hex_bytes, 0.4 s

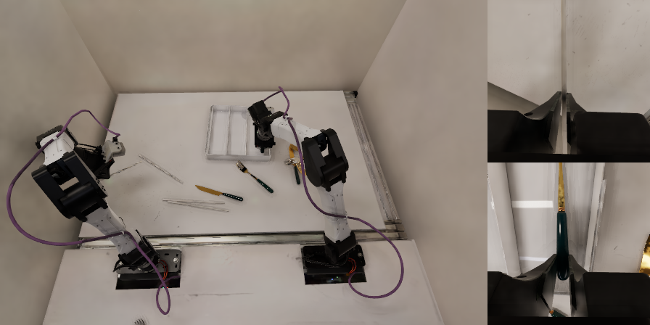R 85 912 633, -1 89 45, 100 1 1, 15. L -485 857 465, 36 90 23, 53 1 -85, 5. Camera 954, 1 86 52, 100 -1 0

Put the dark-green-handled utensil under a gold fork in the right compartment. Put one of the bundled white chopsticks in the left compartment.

7B28078858058127FCFFF800800800800800800FFF
